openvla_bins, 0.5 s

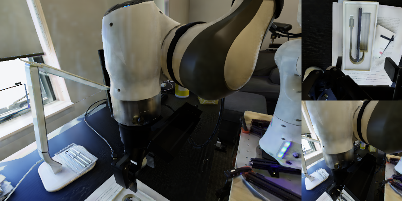R -19 178 362, 4 90 43, -54 38 -75, 70. Camera 482, -4 -90 -43

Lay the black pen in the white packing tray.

128 128 128 128 128 128 203
